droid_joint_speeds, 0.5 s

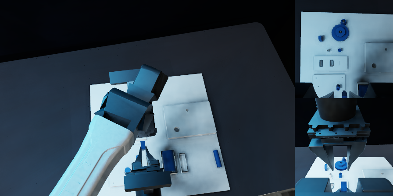R joints 59 96 31 50 65 14, 305 -31 104, 99 -11 -11, -11 -99 1, 9. L joints -40 120 114 -66 -10 -32, 345 -29 141, 35 -7 -94, -12 -99 3, 30. Camera 152 -4 769, 41 -10 -91, -23 -97 0

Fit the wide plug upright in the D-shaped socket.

[0.00, 0.01, 0.00, 0.00, 0.00, 0.00, 1.00, -0.02, 0.01, 0.02, -0.01, 0.00, -0.01, 0.60]
